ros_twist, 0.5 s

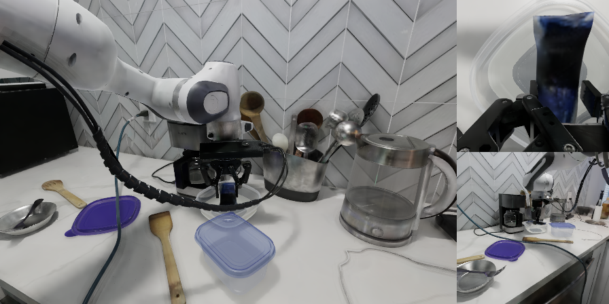R 699 -118 63, -1 -1 -100, -57 82 -1, 50. Camera 242 -422 400, 78 51 -36, 53 -84 -3

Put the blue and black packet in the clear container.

twist: {linear: {x: 0.000, y: 0.000, z: -0.025}, angular: {x: -0.01, y: 0.00, z: 0.00}}
gripper: {position: 0.010}
